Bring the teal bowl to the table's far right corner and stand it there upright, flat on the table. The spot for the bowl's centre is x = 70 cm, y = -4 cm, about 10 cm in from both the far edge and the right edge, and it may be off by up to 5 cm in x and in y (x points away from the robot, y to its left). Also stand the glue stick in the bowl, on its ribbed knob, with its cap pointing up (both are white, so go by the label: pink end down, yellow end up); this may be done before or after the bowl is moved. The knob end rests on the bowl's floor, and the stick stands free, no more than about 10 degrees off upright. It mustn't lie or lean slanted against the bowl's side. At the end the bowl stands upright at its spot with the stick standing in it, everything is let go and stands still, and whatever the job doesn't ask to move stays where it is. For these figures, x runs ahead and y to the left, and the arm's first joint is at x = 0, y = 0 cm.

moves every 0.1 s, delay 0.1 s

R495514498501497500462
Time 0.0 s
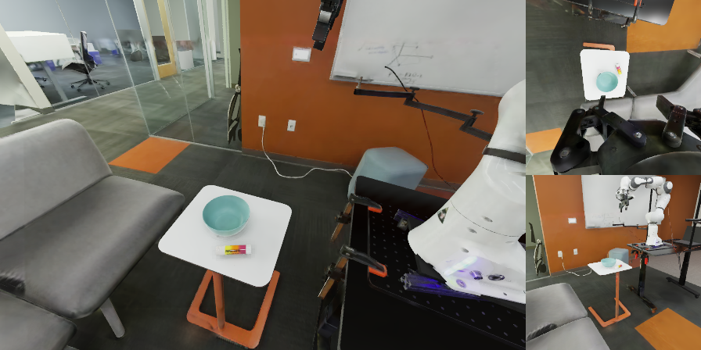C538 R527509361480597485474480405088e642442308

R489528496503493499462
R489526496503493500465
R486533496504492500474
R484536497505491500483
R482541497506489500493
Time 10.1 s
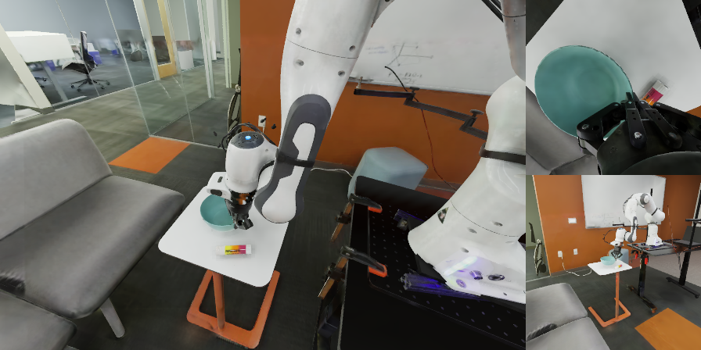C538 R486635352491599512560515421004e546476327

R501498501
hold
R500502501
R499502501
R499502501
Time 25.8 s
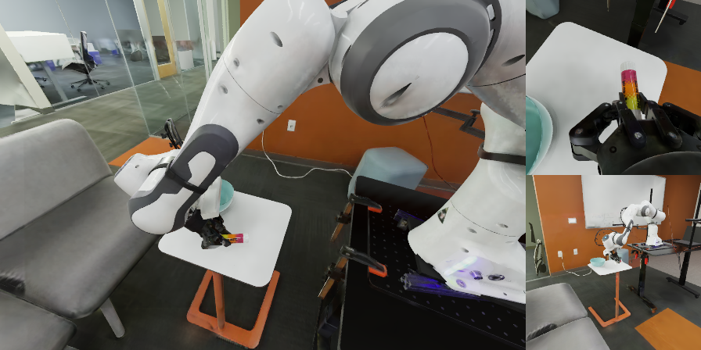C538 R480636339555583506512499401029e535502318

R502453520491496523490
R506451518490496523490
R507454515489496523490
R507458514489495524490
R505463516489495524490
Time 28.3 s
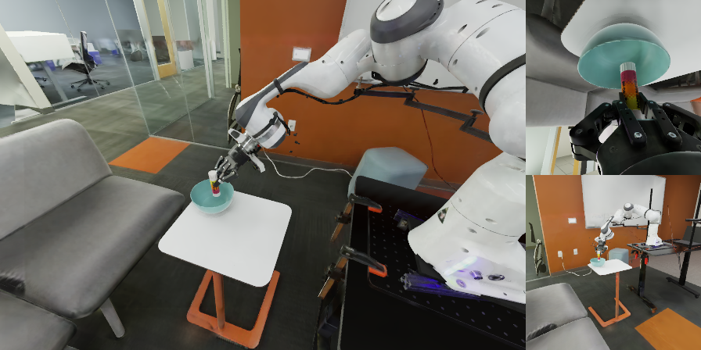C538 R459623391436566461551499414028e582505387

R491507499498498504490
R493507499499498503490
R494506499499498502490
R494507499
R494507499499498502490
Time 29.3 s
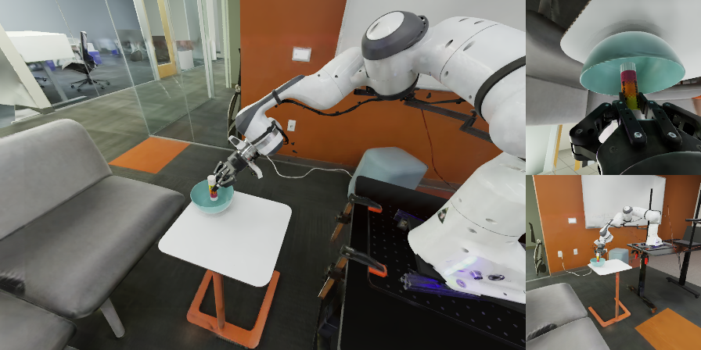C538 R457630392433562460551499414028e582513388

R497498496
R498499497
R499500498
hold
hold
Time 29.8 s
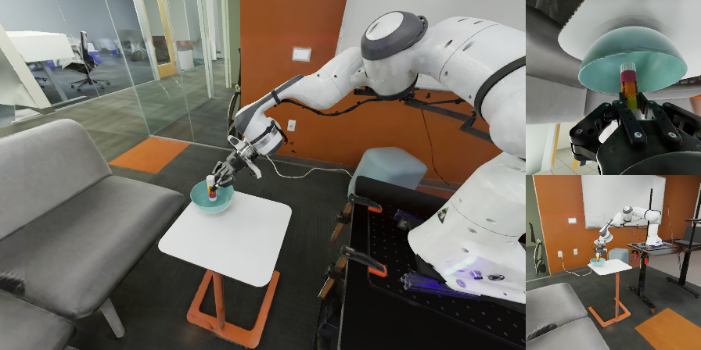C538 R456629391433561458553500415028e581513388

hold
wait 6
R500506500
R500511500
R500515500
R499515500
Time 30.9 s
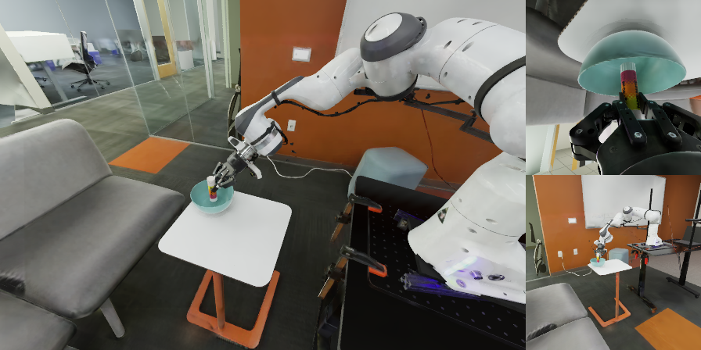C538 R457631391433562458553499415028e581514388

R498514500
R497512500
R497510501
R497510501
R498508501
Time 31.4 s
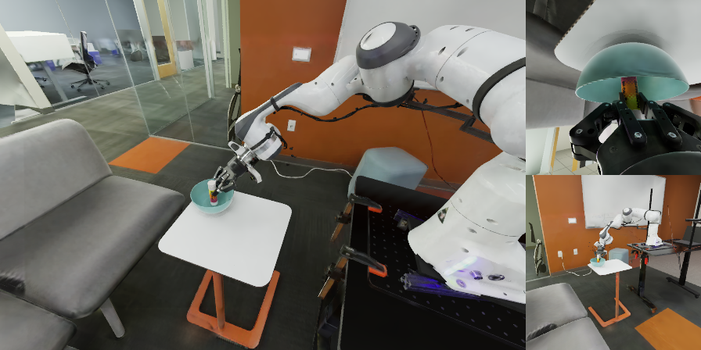C538 R457635391434562458553499415028e580518388

R498505501
R499505500
R499505500
R499505500
R499505500
R500505500
R500505500
R500505500
R500505500
R501505500
R501504500
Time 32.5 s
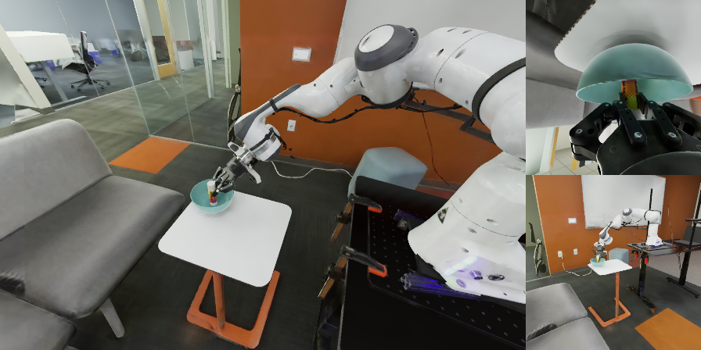C538 R456636391433561458553499415028e580519388

R501504500
R501504500
R501504500500501500532
R501504500500501500532
R501504500500501500532
R500501501500501500523
R498496503501501500515
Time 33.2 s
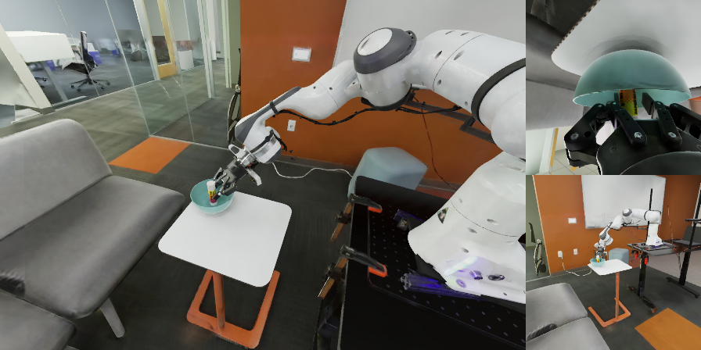C538 R457638390433561457553499415050e580520388

R498493503501501500506
R498492502
R499493500
R500494499
R501496499
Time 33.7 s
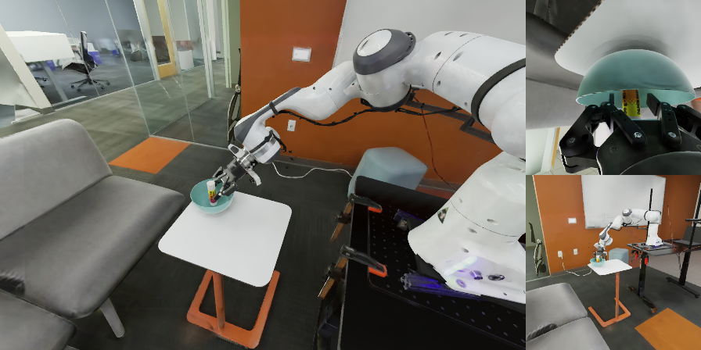C538 R456638391433561459552500415061e580521388

R502497499
R503498498
R503499497
R509491500499500499520
R514483505499500499520
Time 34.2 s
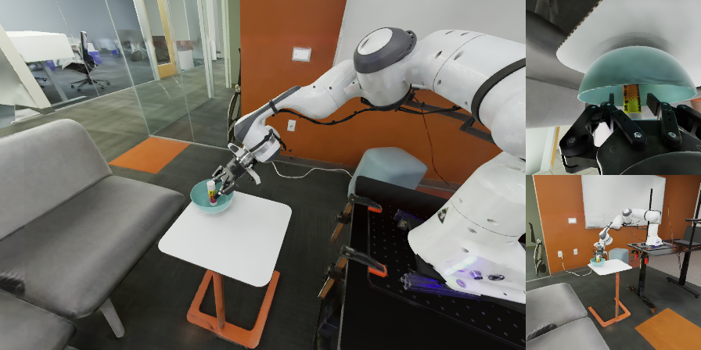C538 R456637391433561459553501415062e580519388

R523470512499500499517
R531460516499500499508
R535451517
R537444513
R534439508497499500500
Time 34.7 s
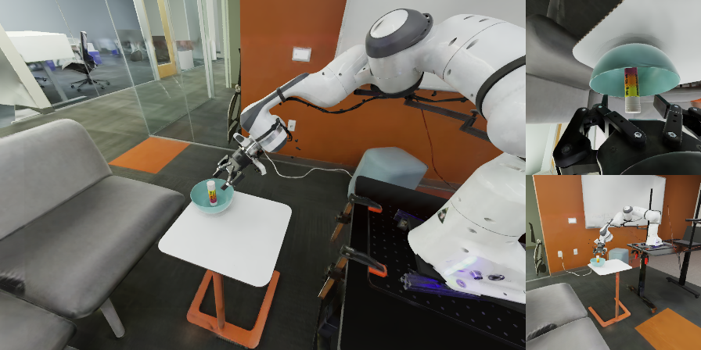C538 R461629397433563461552502415081e585512389

R531437505497499500500
R522453499496499500500
R515471495496499500500
R508486492496499500500
R503493492496499501500
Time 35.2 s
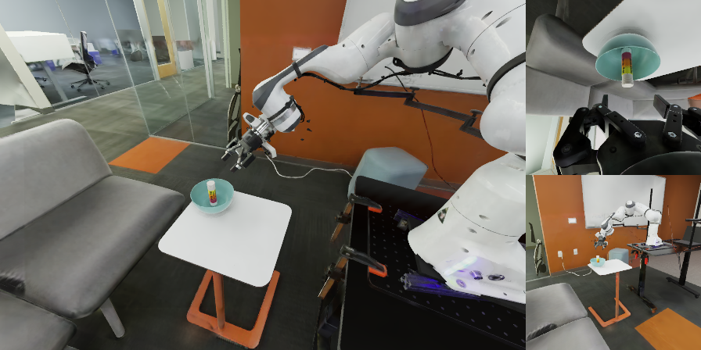C538 R470611402433563461552502415080e594496390

R500495494496500501500
R499495497497500502500
R499494499
R499495500
R499496501
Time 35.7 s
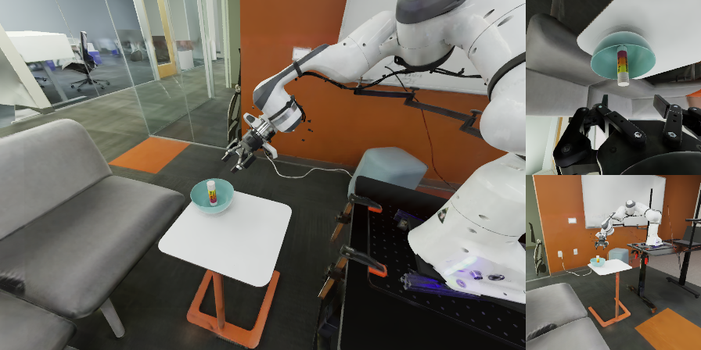C538 R471610400434562459552499415080e595495389

R499497501
hold
hold
hold
hold
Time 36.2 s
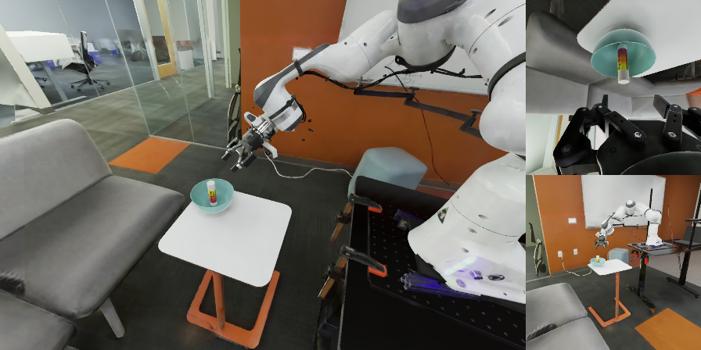C538 R471609400433561458552500415080e596495389

hold
hold
hold
hold
hold
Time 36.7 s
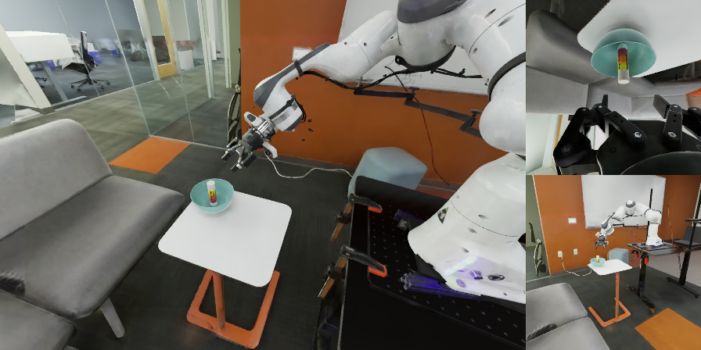C538 R471609400433561458553500415080e596495389

hold
hold
hold
hold
hold
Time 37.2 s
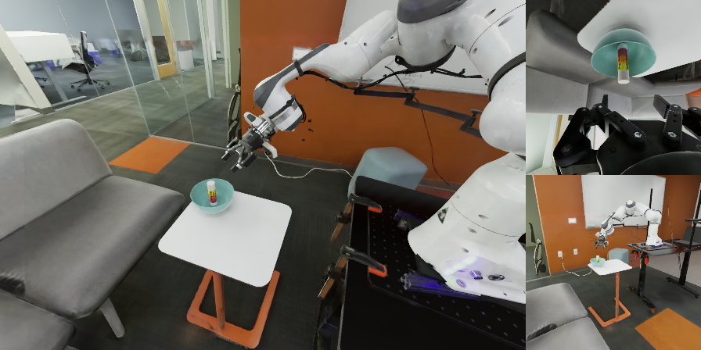C538 R471609400433561458553500415080e596495389

hold
hold
hold
hold
hold
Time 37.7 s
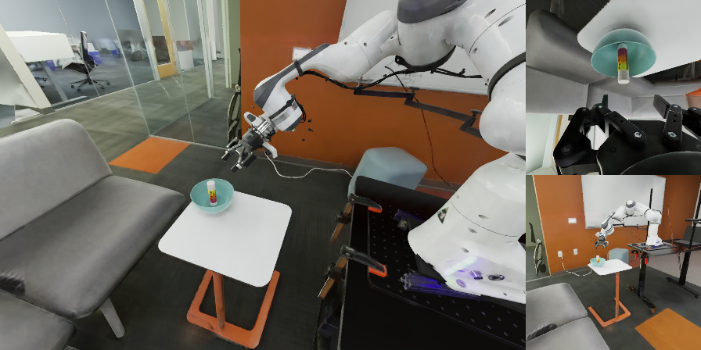C538 R471609400433561458553500415080e596495389

done
